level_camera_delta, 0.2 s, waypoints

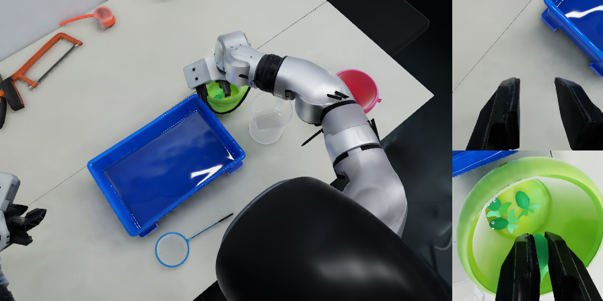R -8 634 380, -12 97 18, -29 -21 93, 12. L -337 537 67, 4 89 45, 98 5 -18, 31. Camera 726, 0 95 31, 100 0 0

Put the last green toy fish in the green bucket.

R501516505501501499493 L500500500500500500500
